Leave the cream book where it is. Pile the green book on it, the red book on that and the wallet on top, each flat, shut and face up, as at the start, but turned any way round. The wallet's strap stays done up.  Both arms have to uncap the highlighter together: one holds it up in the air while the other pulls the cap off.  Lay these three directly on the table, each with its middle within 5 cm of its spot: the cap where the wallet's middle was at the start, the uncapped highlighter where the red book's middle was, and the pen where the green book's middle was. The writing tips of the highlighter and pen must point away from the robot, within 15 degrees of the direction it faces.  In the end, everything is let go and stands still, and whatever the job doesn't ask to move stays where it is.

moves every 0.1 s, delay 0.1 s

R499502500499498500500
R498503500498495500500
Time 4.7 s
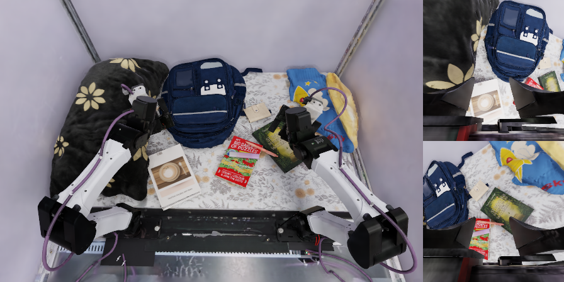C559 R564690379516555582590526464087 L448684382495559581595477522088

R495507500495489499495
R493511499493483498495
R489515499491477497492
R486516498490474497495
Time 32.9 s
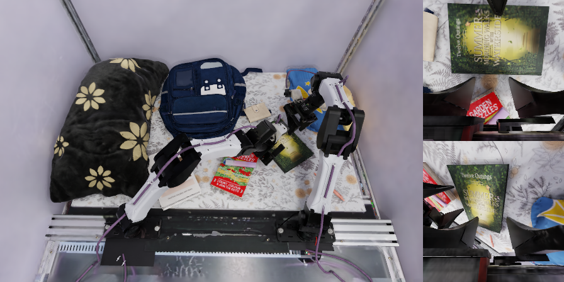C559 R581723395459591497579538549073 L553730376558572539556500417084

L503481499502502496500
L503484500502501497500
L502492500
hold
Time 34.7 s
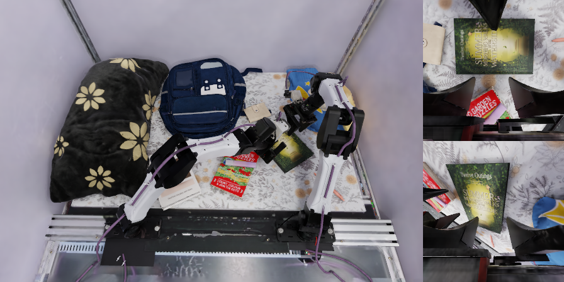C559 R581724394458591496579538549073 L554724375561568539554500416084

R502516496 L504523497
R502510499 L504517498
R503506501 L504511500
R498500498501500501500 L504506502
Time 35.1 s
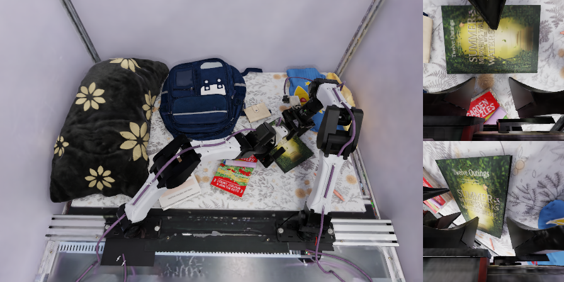C559 R580729392458591494578540548073 L554730374560570538553500415084

R493497493500500502500 L505503504501498498500
R485495484496501504500 L505503505
R477492478494501506500 L506504505
R476490480494501507500 L508502506502498497500
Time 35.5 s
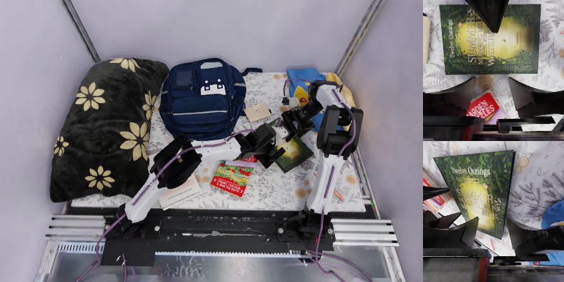C559 R580730391457590493578541547073 L554731374560570538553500415084

R476490482494501507500 L510499508503498495500
R482491487495501507500 L513497510506498491500
R486492488494501507500 L515497511508498488500
R489492490494501507500 L518496513510498484500
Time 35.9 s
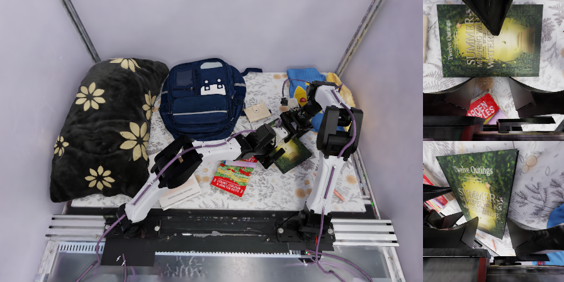C559 R578730390457590493578541547073 L554732374561570538553500415084

R491491491494501507500 L520496514511498482500
R500500500500500500500 L500500500500500500500
R500500500 L500500500
R497501497 L497501498498500503500
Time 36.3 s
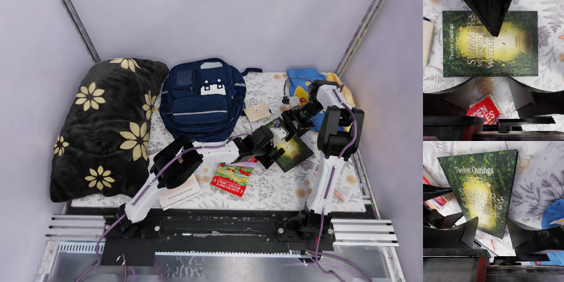C559 R580729391457590495578540548074 L556732375565564541553500415084

R497501497 L498501498
R497501497 L499501498
R497501497 L499500499
R500501499 L499500499
R503501501 L499499499
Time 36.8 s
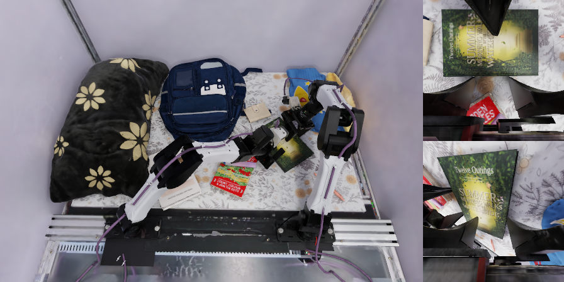C559 R580729391457590495578540548074 L555732375564565541553500415084

R508501506499499500500 L499497499
R514501510 L500495500499499501500
R520504514500499500500 L502495501501499499500
R521507511 L504494502
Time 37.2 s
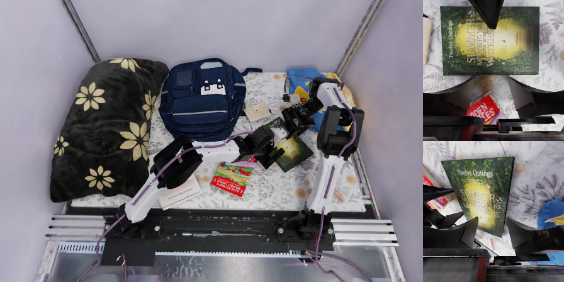C559 R580727394457590496578539549074 L555732374563567540554500416084

R519508506 L505494503502499497500
R516507504 L507494504503499495500
R513506503 L509494506505499493500
R511506502 L511494507506499491500
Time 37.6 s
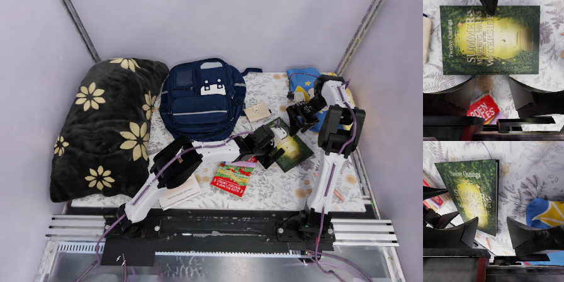C559 R585728397457590497579539548074 L555732374563567540553500416084

R509507500 L513494508507499489500
R507508498 L512496508507499489500
R506508499 L512496509508498488500
R506508500 L514494510509498487500
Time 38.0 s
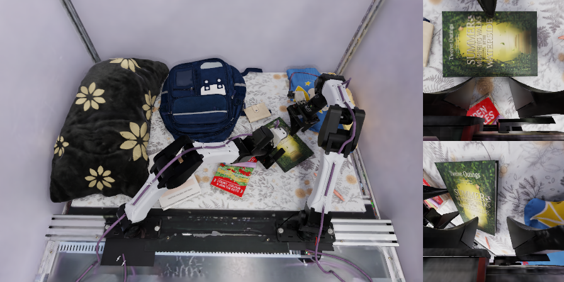C559 R585727397457590496578539549074 L556732375566563541553500415084

R506507500 L514494511509498486500
R505505499 L513495510508499487500
R504501499 L512495509507499488500
R502499500 L510495508506498491500
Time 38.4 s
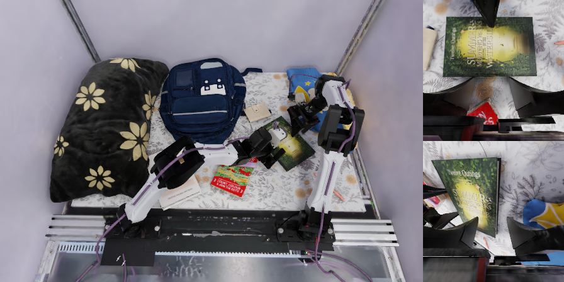C559 R587730397456590495578540549074 L559731376571556544553500415084

L507495507505498493500
L505496506504498494500
L505496505504499494500
L505496505504499494500
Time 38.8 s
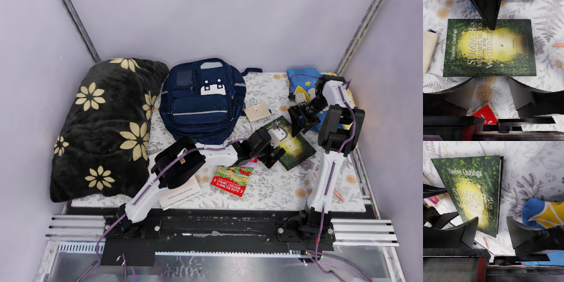C559 R587730397457590494578540549074 L559731376572553545553499415084

L505496505503499495500
L504496505503499496500
L503496504502499497500
L502496503
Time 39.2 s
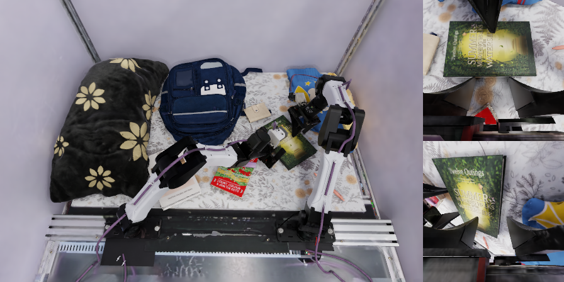C559 R587730397457590494578540549074 L560731377574550546553499415084

L501497502
L500497501
L500497501
L500498501
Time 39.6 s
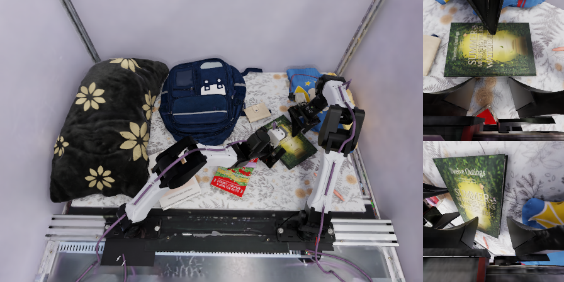C559 R587730397457590494578540549074 L561731377574548547553500415084

hold
L500498500
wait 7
R499500501501500499500 L500500500
R499502501 L499501500
R498504502 L499503500
R498507502502500499500 L499506499
R498507502 L499506499
R497508500 L499507499
R496507499 L498509499
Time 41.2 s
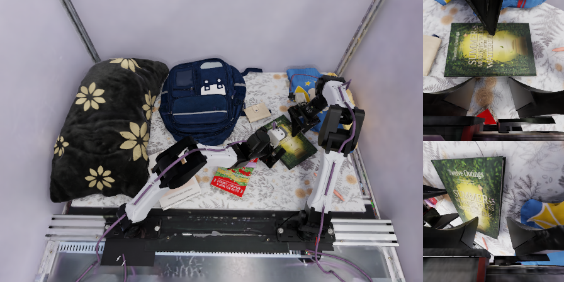C559 R587730398458590496578539549074 L561731377574548547554500416084

R496507498 L498509499
R496507498 L498508499
R496507498 L498508499
R496507498 L498508498
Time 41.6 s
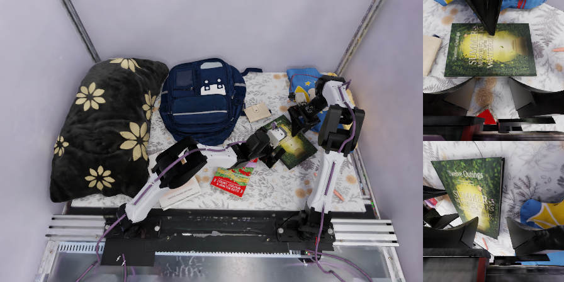C559 R587730398458591496578539549074 L561731378575547547554500416084

R497507498 L498508498
R497506498 L499508498
R497506498 L499507499
R497506498 L499507498
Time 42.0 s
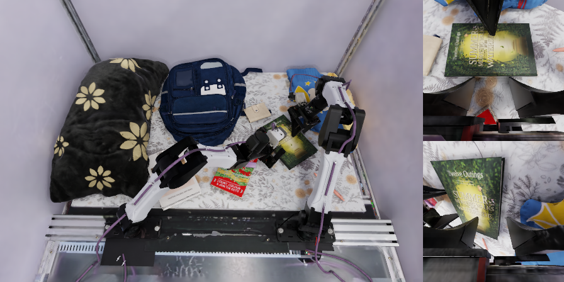C559 R587730398458591497579538549073 L561731378575546548554500416084

R497506498 L499507498
R497506498 L498507498
R497505498 L498507498
R497505498 L498507498
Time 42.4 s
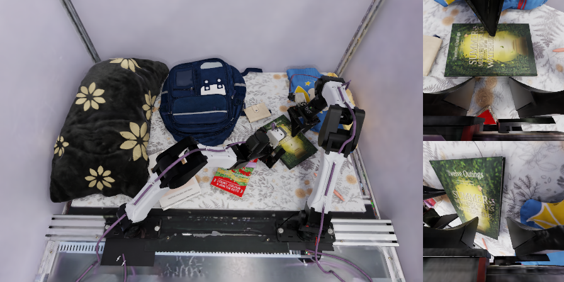C559 R587731398459591497579537550073 L561731378575546548554500416084

R497505498 L498506499
R497505498 L498506499
R497506498 L498506499
R497505499 L498506499
R497505498 L498506499
R497505498 L498506499
R498499499 L498503499
R499493500 L498500499
R494493496
R489493493
R484493489497500503500
R481492485496500504500
R480491483494501506500
R480489482493502508500
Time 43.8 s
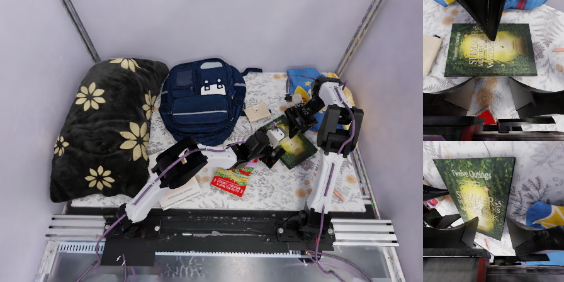C559 R584731396460591495578537550073 L561731378575546548554500416084

R481485483492503509500
R478482480490504510500
R478475480491504509494 L499500499499500502494
R478468479492504509494 L499500499499500501493
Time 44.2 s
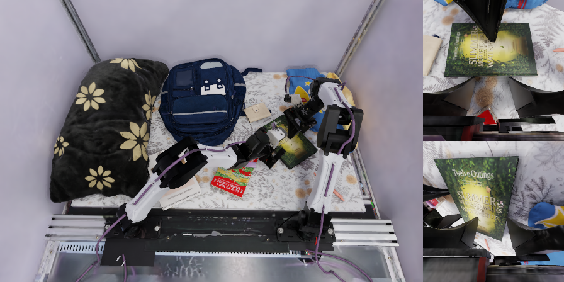C559 R584731396460591496578537550073 L561731378574547548554500416084

R477460478493504508487 L499500499500500501491
R476453476493503507490 L499500500500500500495
R474445474493503507483 L499500499500500500493
R472442472492503508489 L498500500500500500495
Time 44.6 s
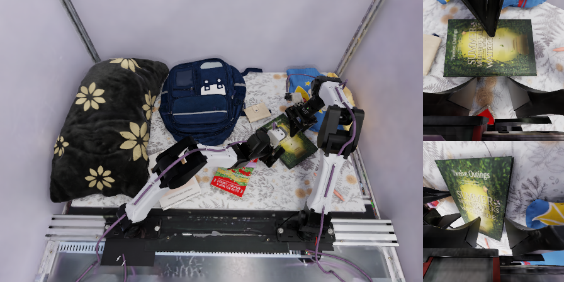C559 R584728396462592499579533551061 L561731377574548547554500416076

R469438470490503510482 L498500499500500500493
R465436468489503512488 L498499499
R462437466488502513481 L498499498501500499493
R462449466488502513488 L498499498501500499495
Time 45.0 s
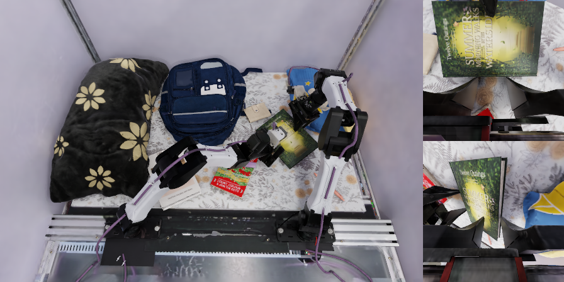C559 R584718397464593502580530551042 L560731377573549547554500416069

R460451465488502513491 L497499498
R457456464487501513493 L497499498
R455457463487501513494 L496499498
R453459462487501513492 L496498498501500499493
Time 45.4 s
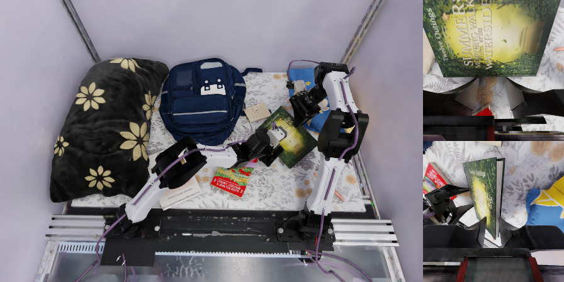C559 R581708395464593502580530552029 L560731377573549548555500416066

R451462461487501513495 L496498498501501499493
R450467461488501511494 L497498498501501499492
R451473461490501508500 L498498498501501499495
R453481462493501502500 L499498498
